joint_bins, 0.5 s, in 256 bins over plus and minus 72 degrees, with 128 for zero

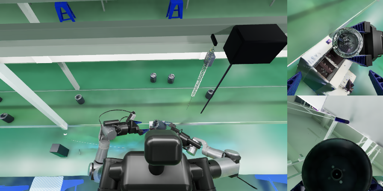R joints -22 -63 61 -105 -38 -37 66, 357 -59 222, 58 82 2, -71 51 -49, 69. L joints -12 28 6 -131 77 81 94, 338 57 266, 34 -83 -45, -72 -54 44, 103. Camera -107 36 1345, 55 2 -83, 0 -100 -3

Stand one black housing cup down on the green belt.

128 128 128 128 128 128 128 115 118 114 105 135 102 121 118 220
